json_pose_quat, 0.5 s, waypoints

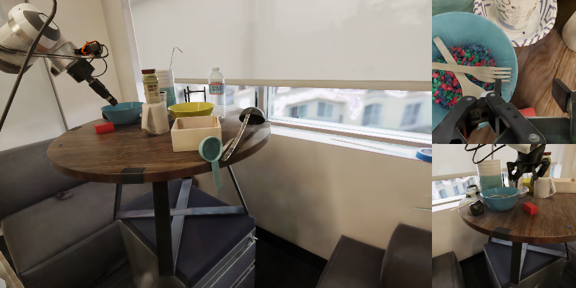R 513 185 100, 48 -28 -83, -48 -88 2, 60. Camera 71 -588 231, 75 55 -36, 57 -82 -5
{"arm": {"position": [0.513, 0.185, 0.100], "rotation": [0.082, 0.927, -0.235, 0.280], "gripper": 0.060}}

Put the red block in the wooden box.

{"arm": {"position": [0.444, 0.203, 0.095], "rotation": [0.017, 0.981, -0.146, 0.124]}}
